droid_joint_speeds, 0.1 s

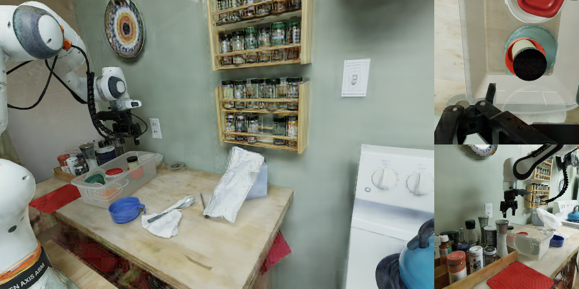R joints 15 17 15 -108 -7 125 24, 547 299 180, 0 0 -100, -14 99 0, 88. Camera -55 -611 502, 78 53 -34, 54 -84 -9

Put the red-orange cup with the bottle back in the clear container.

[-0.01, 0.01, 0.01, 0.02, -0.01, -0.01, 0.01, 0.00]
